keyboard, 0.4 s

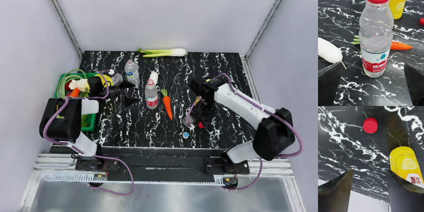R 226 752 409, 1 100 -1, -68 2 74, 49. L -122 723 522, 95 7 31, 31 1 -95, 88. Camera 884, 0 85 52, 100 0 0

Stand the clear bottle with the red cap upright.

-
